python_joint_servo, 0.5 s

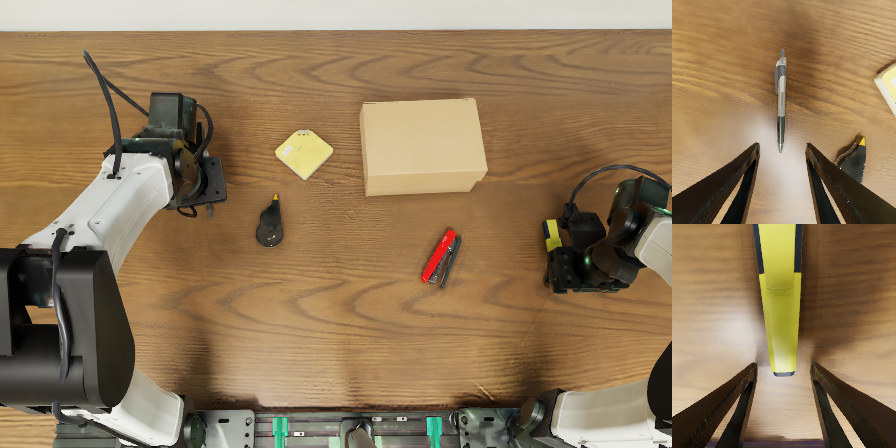R joints -24 97 48 -41 -1 -26, 235 -356 18, 0 1 -100, 1 -100 -1, 51. L joints -2 104 66 -35 -3 -10, 382 254 64, 28 5 -96, 16 -99 0, 47. Camera 66 34 789, 33 -1 -94, -1 -100 0
right.servo_j([-0.424, 1.689, 0.829, -0.711, -0.020, -0.459])
right.gripper.move(0.051)
left.servo_j([-0.029, 1.808, 1.145, -0.616, -0.046, -0.169])
left.gripper.move(0.047)

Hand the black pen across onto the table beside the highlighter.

right.servo_j([-0.428, 1.593, 0.915, -0.836, -0.023, -0.462])
right.gripper.move(0.052)
left.gripper.move(0.046)
